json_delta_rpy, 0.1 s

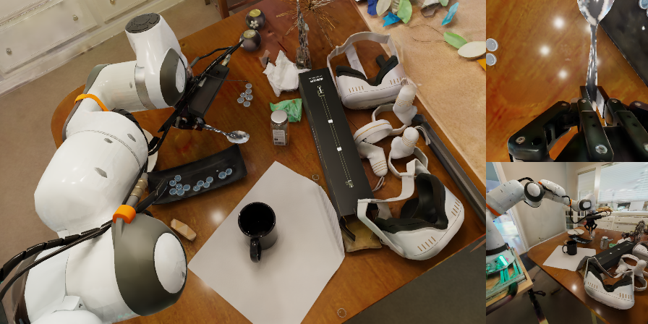R 762 -222 78, -1 -9 -100, -72 70 -6, 15. Camera 128 -244 866, 52 -5 -85, -32 -94 -13

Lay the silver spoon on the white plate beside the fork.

{"arm": {"position": {"x": 1.9, "y": 27.1, "z": 1.1}, "rotation": {"roll": 0.6, "pitch": 0.1, "yaw": 2.7}, "grip": 0.00}}
